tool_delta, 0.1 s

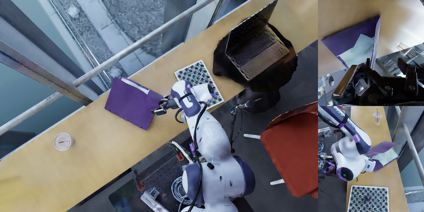R -2 1257 185, -74 66 -14, -38 -58 -72, 70. Camera 1430, 1 99 15, 100 -1 0

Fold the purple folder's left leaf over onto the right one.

R496452514494495499501
